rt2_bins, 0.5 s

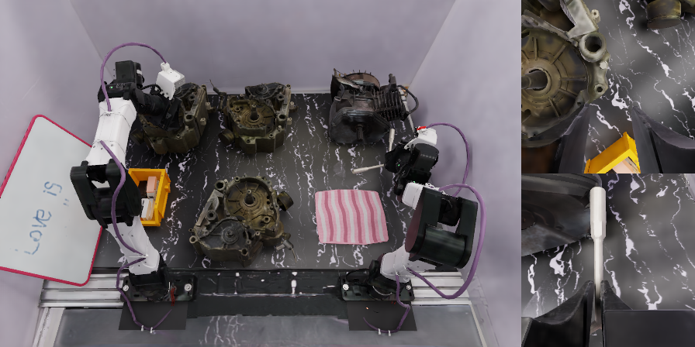R 394 -401 95, 91 -10 -40, -21 -95 -25, 8. L 453 288 200, 52 -42 -74, -64 -77 0, 40. Camera -183 18 949, 51 0 -86, 0 -100 0

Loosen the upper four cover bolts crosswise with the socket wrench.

0 116 111 117 109 150 109 255 128 128 128 128 128 128 134
